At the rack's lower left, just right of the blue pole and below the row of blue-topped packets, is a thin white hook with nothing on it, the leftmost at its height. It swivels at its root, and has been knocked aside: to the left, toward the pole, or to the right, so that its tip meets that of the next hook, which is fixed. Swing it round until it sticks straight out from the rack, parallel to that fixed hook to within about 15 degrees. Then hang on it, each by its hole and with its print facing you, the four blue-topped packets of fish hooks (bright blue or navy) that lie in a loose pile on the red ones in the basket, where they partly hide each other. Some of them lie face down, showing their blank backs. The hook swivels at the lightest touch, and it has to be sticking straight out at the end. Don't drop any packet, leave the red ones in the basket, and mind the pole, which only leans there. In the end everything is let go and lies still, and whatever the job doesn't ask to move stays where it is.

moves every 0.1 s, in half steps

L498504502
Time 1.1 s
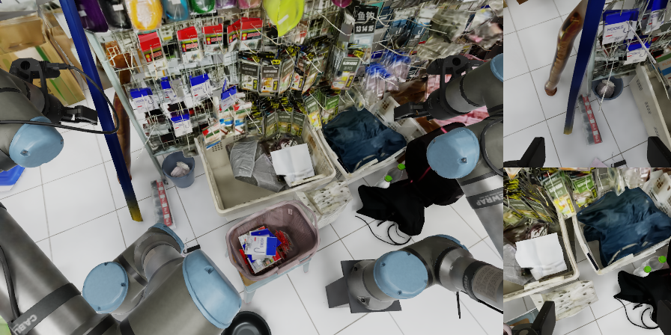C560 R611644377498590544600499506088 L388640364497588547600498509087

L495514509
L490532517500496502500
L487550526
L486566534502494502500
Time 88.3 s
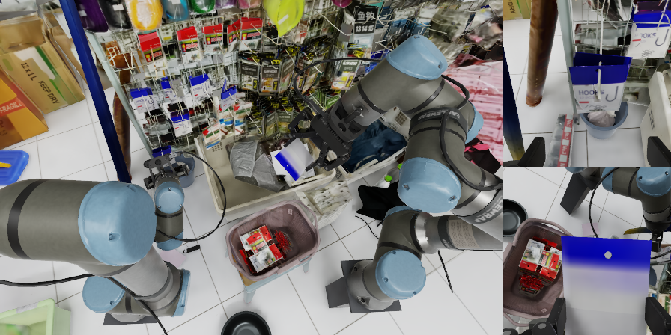C560 R527636337450587496432464564071 L423719375469567567591500542087

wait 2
L504498504500502500500
L516488512506506499500
L534472528514512496500
L553454540522520495500
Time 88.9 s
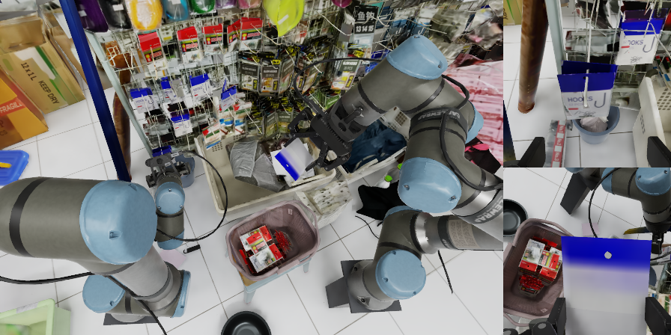C560 R527636337450587497432464564071 L427716378473563572593497538087

L572440550528526495500
L591426554534532496500
L607412554538536496500
L620398544544540495500
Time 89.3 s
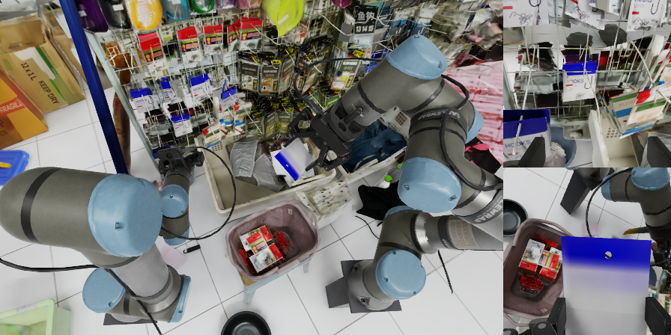C560 R527636337450587496432464564071 L444701387491546588598488516087

L633384533548542494500
L643376515554546496500
L648370495556548497500
L650370470560548499500
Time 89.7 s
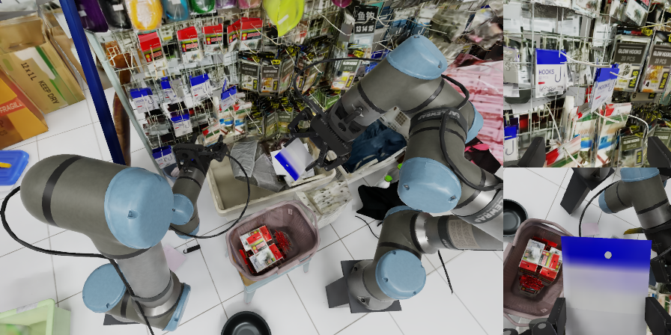C560 R527636337450587496432464564071 L470679389520514597597486482087

L647368446560548499500
L640376423562546499500
L627384400564546498500
L615398384564542498500
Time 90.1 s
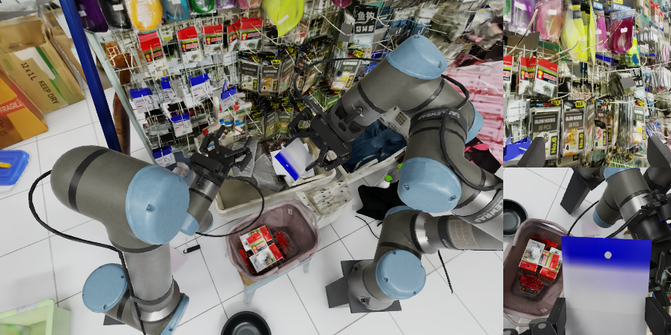C560 R527636337450587496432464564071 L495656375547476585587499451087

L600410371562538499500
L587426365560534497500
L570442363558530497500
L557458366554526498500
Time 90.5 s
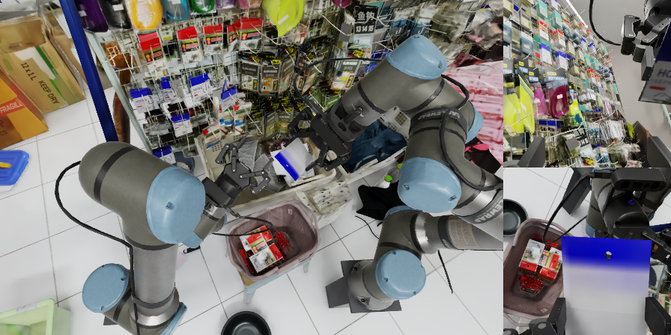C560 R527636337450587496432464564071 L510643350562447558575519437087

L542472376548522496500
L532482392542518495500
L522490411534514496500
L514494432526510497500
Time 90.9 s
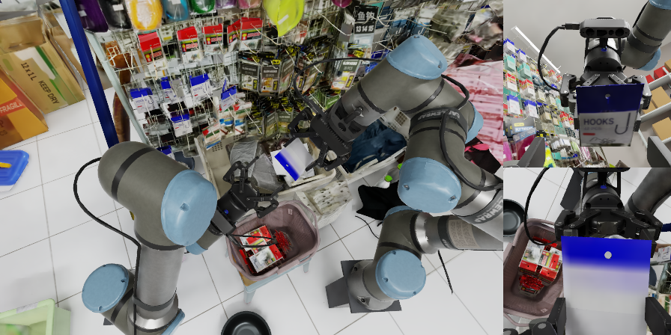C560 R527636337450587496432464564071 L516639331566434536569534436087

L507498459514506498500
L504500481506504499500
L502500496
hold
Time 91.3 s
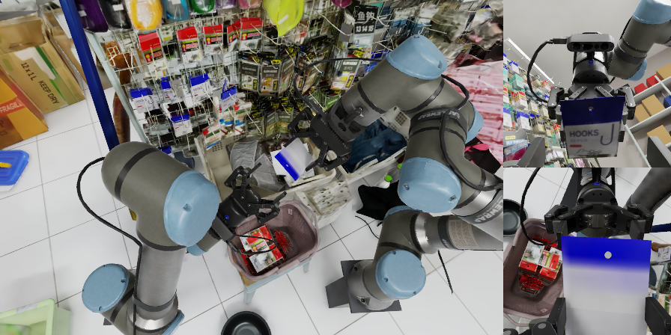C560 R527636337450587496432464564071 L516639327566432531567536436087

hold
hold
R479522490
R440564473
R425582463
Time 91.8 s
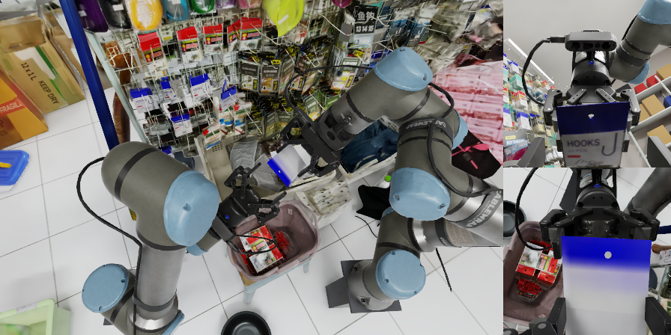C560 R521642334450587496432464564071 L516639327566432531567536436087

R453554473
R487516491
hold
hold
hold
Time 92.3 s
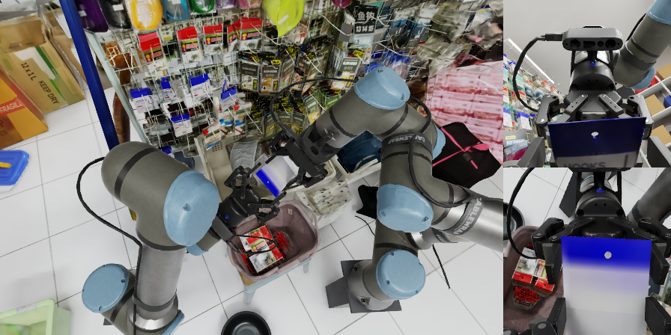C560 R517647332450587497432464564071 L516639327566432531567536436087

L500500500500500500466
L500500500500500500466
L500500500500500500468
L498500500500498500483
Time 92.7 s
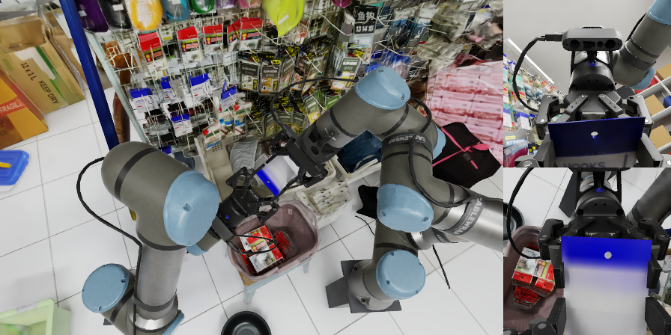C560 R517647332450587497432464564071 L516639327566432531567536436071

L498500500500498500483
L498500500500498500483
hold
hold
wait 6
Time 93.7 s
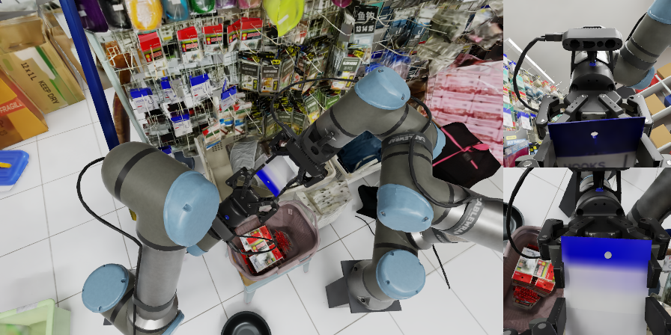C560 R517647332450587497432464564071 L516639327566432531568537436071

R500502500498500500517
R500502500498500500517
R500500500500500500517
R500500500500500500510
